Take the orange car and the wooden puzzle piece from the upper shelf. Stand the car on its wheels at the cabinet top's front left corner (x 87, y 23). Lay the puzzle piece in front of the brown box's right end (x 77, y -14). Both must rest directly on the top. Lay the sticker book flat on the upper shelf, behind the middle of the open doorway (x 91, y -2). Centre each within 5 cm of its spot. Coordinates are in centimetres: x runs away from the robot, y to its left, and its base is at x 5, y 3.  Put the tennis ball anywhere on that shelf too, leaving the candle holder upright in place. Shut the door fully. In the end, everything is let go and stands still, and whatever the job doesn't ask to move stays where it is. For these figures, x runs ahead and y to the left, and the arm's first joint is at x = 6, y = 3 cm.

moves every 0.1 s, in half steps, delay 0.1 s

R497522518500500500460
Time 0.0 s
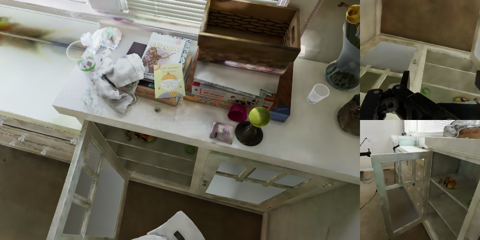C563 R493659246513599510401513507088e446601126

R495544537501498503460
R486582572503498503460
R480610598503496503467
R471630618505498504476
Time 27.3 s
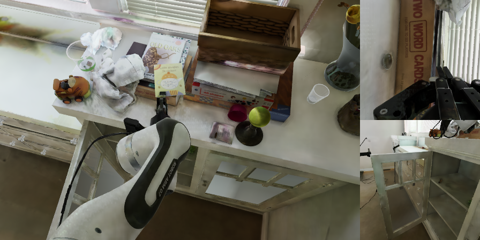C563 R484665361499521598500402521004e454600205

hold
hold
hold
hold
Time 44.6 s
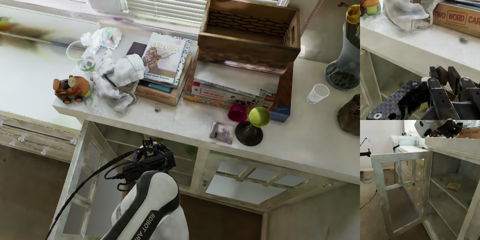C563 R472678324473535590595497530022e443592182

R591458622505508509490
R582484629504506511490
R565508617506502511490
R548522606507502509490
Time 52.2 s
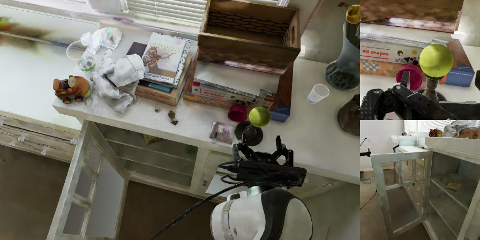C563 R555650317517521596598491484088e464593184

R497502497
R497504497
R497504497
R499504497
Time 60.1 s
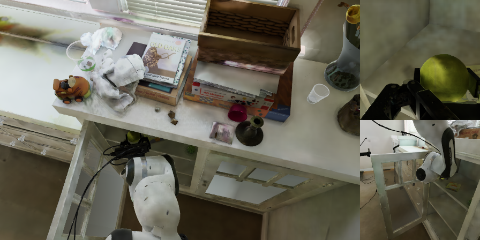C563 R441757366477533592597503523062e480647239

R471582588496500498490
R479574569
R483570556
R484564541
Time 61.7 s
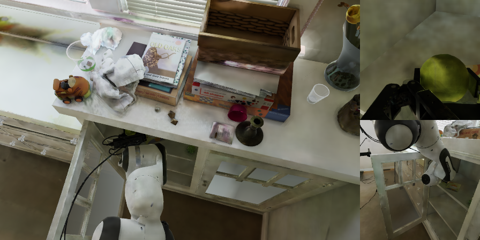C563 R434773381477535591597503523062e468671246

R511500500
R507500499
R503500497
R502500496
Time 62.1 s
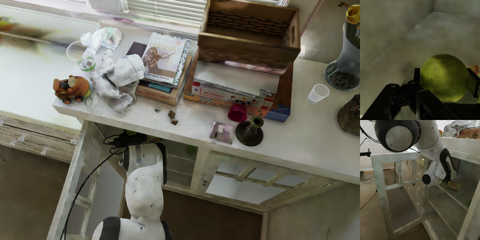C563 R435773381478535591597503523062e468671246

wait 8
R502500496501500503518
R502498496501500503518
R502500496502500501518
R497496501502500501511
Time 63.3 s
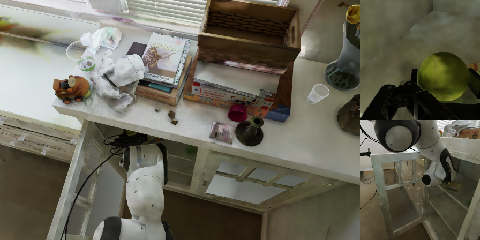C563 R436774380478536591597504522072e468671246

R493488506
R490486509
R492488508
R496492505
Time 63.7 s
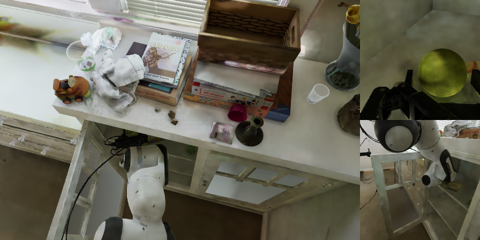C563 R436774380478535591597504522080e469671246

R498494504
R501496503
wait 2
R505482483
R512470462
R518450434497498497460
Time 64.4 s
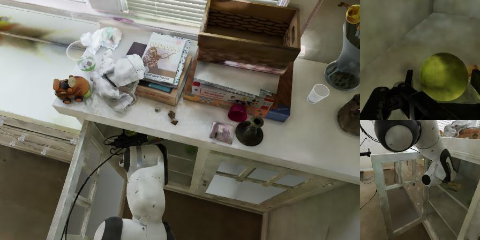C563 R435772380477534591597503523080e470668246

R523434412494498498460
R515408384489492491460
R502388364483486484460
R487374348478478475460
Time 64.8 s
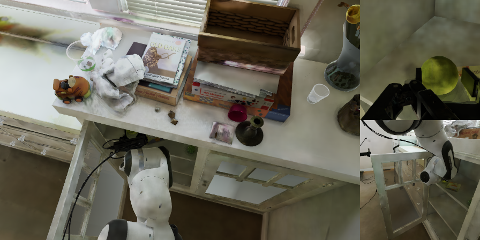C563 R437764372475536590597501526054e475657243

R476368339474474469460
R469362339471472466460e450294404
R465360343472472464470e430306396
R461352357474476465479
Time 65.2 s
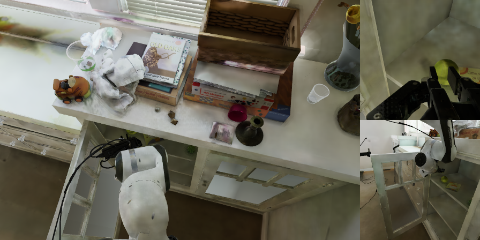C563 R433746354470549582592491539017e475632233

R455346372477478468488
R448338399480482472500
R445336420482486475500
R435338444485494478500e422422418
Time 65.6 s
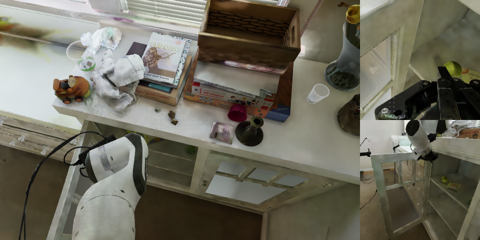C563 R425723339469562572583481552001e465612220

R429344458486500481500e425444437
R402372460486506483500
R376394455484510487500
R358442435482510490500
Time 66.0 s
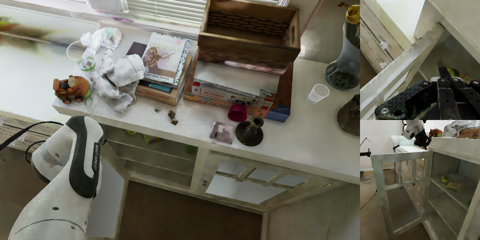C563 R412701332474570567579476556001e454603210

R356482420480510491500
R367528410478508490500
R377558406477508492500
R407590417479508493500
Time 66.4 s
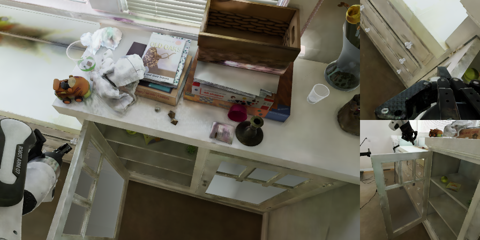C563 R389697319478577560579477557001e440602208

R436620427481508494500e426526516
R476622455485508494500e438526517
R502614475489506495500
R509574495494504499500
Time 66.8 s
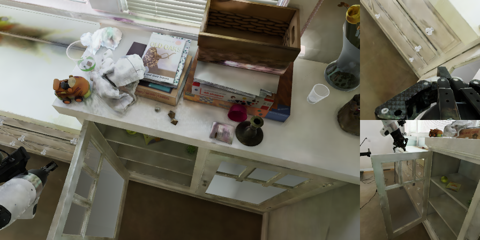C563 R378711308482582554579479558001e431604208

R507540503
R502516505
R496504505
R492504503
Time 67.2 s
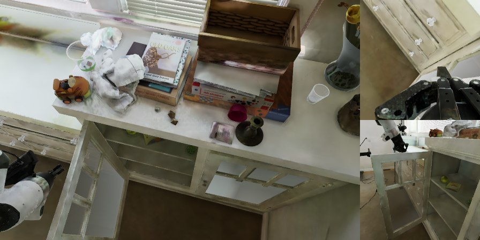C563 R381718308484584552579479558001e428605210

R490504502
R493504501
R496504500
R498504499
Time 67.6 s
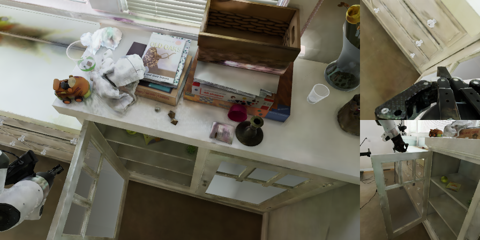C563 R379718308483583553580480557001e428605210

hold
hold
hold
hold
hold
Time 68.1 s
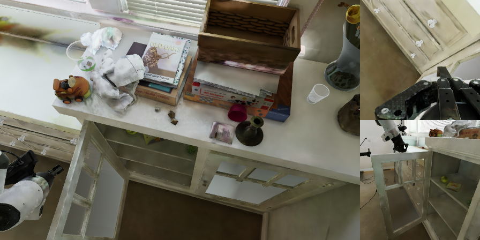C563 R379718308483583553580480557001e428606210

hold
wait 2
R515498496500506500500
R531498489500512500500
R555498483497520501500
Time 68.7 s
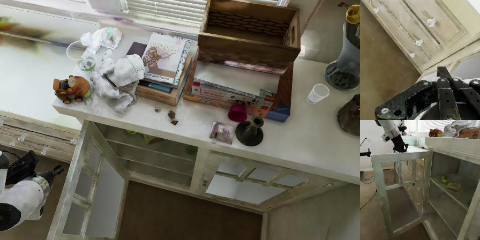C563 R380719308484583553581480556001e428606210

R575494473497526501500
R596488474497530501500
R616484474497534501500
R634488477497536501500
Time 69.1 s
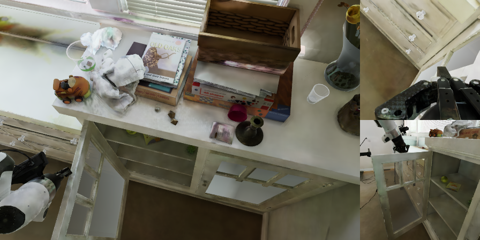C563 R388719307489584553587482546001e428604208

R643492481497536501500
R644496490498534499500
R637498496497532501500
R628498507499530502500
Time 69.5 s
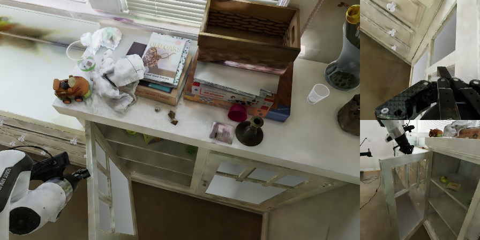C563 R407719307498584554594483530001e431602205

R618494518501530503500
R613490531505528504500
R606490541505526504500
R602492552507526505500
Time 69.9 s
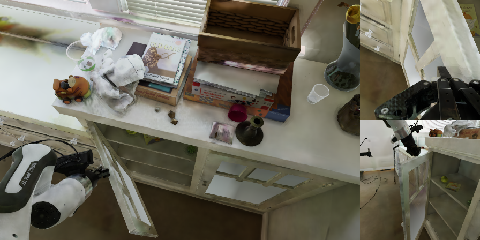C563 R425719311506584554597483516001e434602206

R599494562508528506500
R597496579509528504500
R596498590510528502500
R590500600511526500500
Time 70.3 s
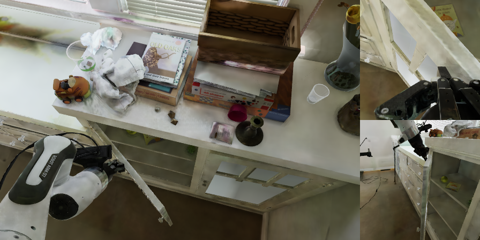C563 R438718318510582556599486503001e436603209

R584500604513526501500
R573502603513522501500
R563502601513520501500
R549502593511516500500
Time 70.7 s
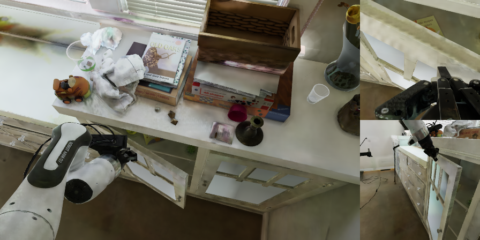C563 R448718330515579560599488491001e436607215

R539504586511514500500
R531504574509512499500e490546548
R525504563507510499500
R515502546504508500500
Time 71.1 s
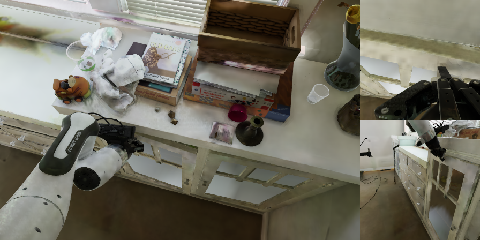C563 R454718340519576562598488485001e435613221

R507502529503506499500
R504502517
R504500511
R504500511
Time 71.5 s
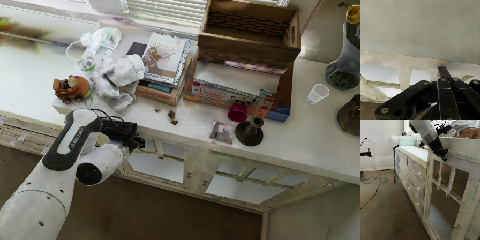C563 R455718344520575563598488483001e435615224

R505498509
R505498509
R505498509
R505498509
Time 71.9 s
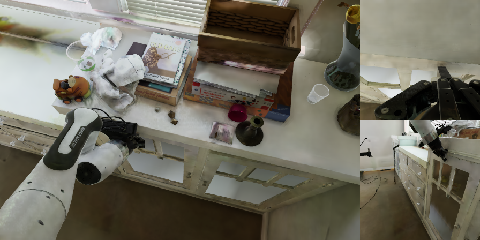C563 R455718344521575563598489481001e434616224

R505498509
R505498509
R505498509
R505498509
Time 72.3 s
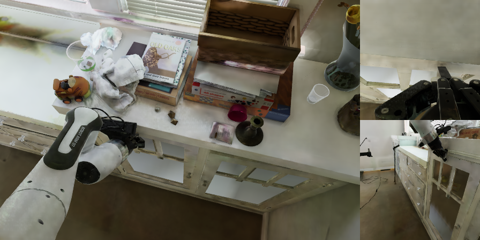C563 R455718344521575563597489481001e434616225

R499486491503498499540
R497474472503498499540
R487450440502498501540
R478432405501498503540
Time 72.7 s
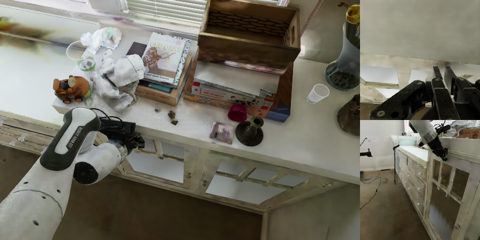C563 R455717344523574563597486481017e433615223

R472428388499498506540
R471432381499498508540
R479454402497498507540
R491478424497498507540
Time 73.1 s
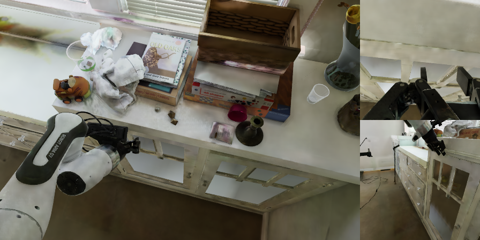C563 R451707335523573564597486481051e430608215

R500494444498498506533
R504502456497500503525
R501506463498498504517
R496504468498498504508
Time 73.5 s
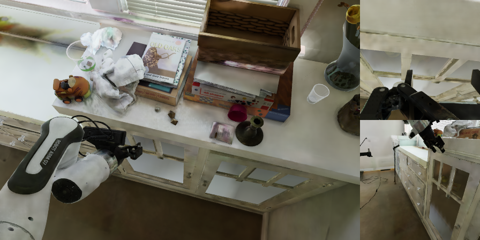C563 R451705331523574564597487481084e432605210

R496502470
R496506474
R500508480
R503510488
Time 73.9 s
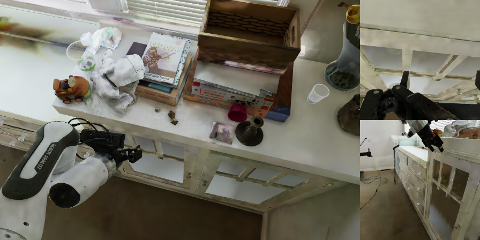C563 R450704328522574564597488481089e432603208

R502508494
R502506501
R500502504
R501500507
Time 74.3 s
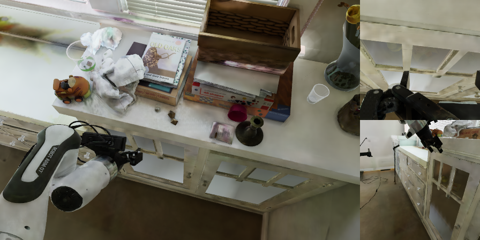C563 R450705326520575563598489482089e433602207

R501500507
R501500507
R501500507
R501500507
R501500507
R502500505
R502502505
R503504503
R503504503
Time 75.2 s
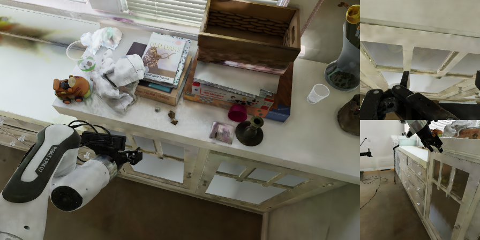C563 R450705327520574564598489482089e433602207

R502504501
hold
hold
hold
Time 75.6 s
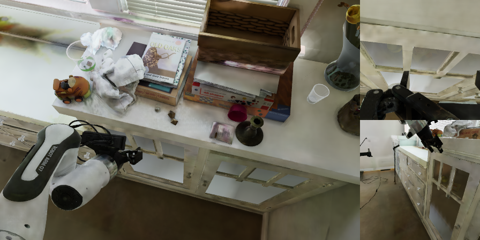C563 R450706327521574564598488482089e433603207

hold
hold
hold
hold
